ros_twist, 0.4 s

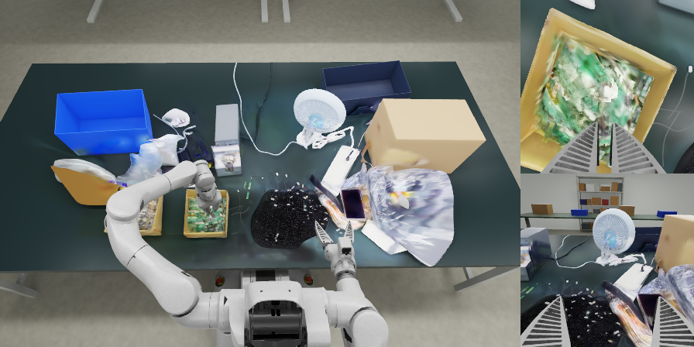R 360 -261 233, 94 -1 -35, 0 -100 3, 119. L 487 242 89, 2 2 -100, 40 -92 0, 16. Camera -126 37 1401, 52 -1 -85, -1 -100 1

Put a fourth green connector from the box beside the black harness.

right_twist: {linear: {x: 0.000, y: 0.000, z: 0.000}, angular: {x: 0.00, y: 0.00, z: 0.00}}
right_gripper: {position: 0.119}
left_twist: {linear: {x: 0.000, y: 0.000, z: -0.038}, angular: {x: 0.00, y: 0.00, z: 0.00}}
left_gripper: {position: 0.018}
